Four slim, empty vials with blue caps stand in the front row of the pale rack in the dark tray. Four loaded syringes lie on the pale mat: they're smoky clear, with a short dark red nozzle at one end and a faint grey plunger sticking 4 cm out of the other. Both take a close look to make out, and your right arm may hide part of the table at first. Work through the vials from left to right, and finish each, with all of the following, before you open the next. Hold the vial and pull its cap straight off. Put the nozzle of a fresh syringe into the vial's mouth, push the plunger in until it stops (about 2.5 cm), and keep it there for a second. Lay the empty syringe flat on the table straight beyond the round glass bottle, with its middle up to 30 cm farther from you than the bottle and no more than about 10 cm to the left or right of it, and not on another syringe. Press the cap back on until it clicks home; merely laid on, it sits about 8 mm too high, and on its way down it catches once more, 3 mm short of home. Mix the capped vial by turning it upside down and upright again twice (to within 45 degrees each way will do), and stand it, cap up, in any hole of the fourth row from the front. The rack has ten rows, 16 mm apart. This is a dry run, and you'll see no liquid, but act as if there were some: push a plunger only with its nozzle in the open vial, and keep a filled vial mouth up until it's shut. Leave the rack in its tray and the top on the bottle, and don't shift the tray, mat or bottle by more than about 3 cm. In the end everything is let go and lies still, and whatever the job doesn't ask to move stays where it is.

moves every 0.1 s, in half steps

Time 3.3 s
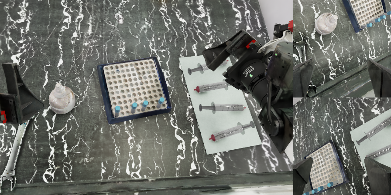C565 R563627334489545588587548487091 L456626300545567559588457482092

R496490506510500493500 L516480529524506499500
R491478510521500487500 L535458556548514499500
R460478500531492478500 L581454561572532498500
R432472492540486472500 L617454557590548499500
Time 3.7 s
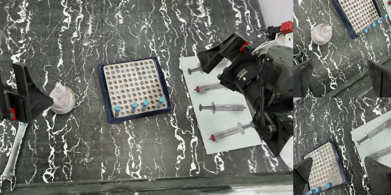C565 R559629333488543590590543492091 L462626303551557564586460467092

R399470476548478471500 L656462533602566496460
R386466468552474471500 L675464520611576492460
R384470456555476475460 L663496515601576494460
R387470450557478479460 L643522516590572495484
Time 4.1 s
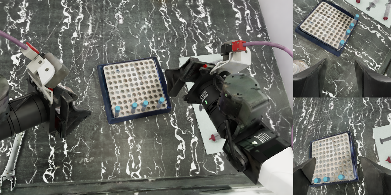C565 R538632324474530592594530517066 L487632303575535555564481425045

R391464440561480489460 L597558523564556500489
R395456438562482497471 L561572527546544503500
R404482431552482501475 L533534528534530498500
R410506425544482500488 L519504525528520494500
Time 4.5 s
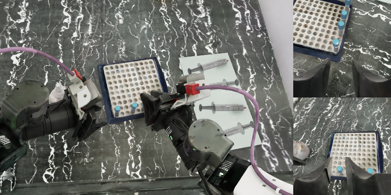C565 R519636310457514589590517540024 L496651305583537542548493412039

R432546428529482492500 L509478521525512491500
R450574433519484483500 L507472514521508491500
R474566459511492483500 L506480506514506493500
R487550475509496484500 L504486504510504495500
